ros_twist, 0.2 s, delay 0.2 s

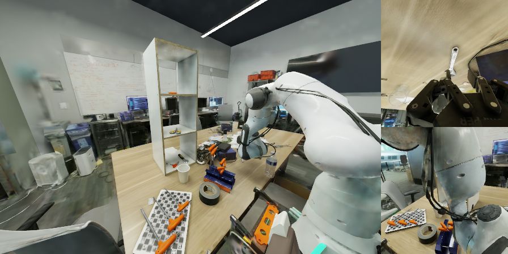R 498 -464 77, 35 -46 -82, 77 64 -3, 42. Camera 49 459 597, 78 -56 -27, -58 -81 0

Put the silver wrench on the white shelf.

twist: {linear: {x: 0.002, y: 0.002, z: 0.001}, angular: {x: -0.01, y: -0.01, z: 0.01}}
gripper: {position: 0.042}
